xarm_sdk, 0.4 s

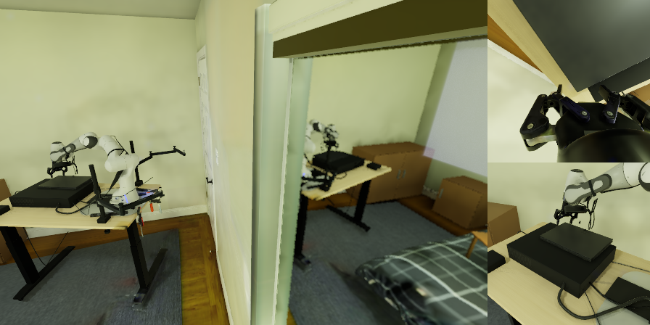R 792 -238 91, 27 -1 -96, 50 85 14, 84. Camera -1005 1660 999, 3 -93 -37, -100 -3 0
arm.set_servo_cartesian([792.0, -237.6, 91.3, 172.0, 13.4, 147.5])
arm.set_gripper_position(847)

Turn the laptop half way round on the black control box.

arm.set_servo_cartesian([797.6, -235.6, 92.8, 172.4, 14.6, 149.1])
arm.set_gripper_position(850)
